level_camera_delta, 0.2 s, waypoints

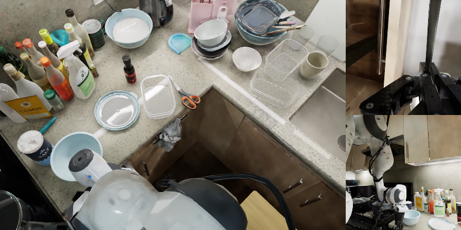R -171 997 175, 19 97 -14, -75 23 61, 8. Camera 1000, 0 88 47, 100 0 0

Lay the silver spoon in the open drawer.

R484504507499501501492
